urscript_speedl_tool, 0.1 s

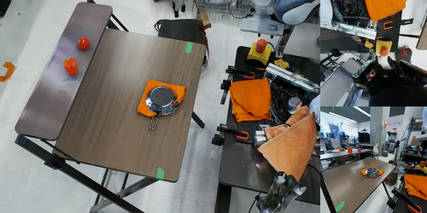R 389 984 948, 27 95 16, -91 20 35, 42. Camera 1173, 0 84 54, 100 0 0

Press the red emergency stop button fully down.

speedl(in_tool([0.009, 0.029, 0.060, 0.00, 0.00, 0.00]), a=5)
rq_move(249)
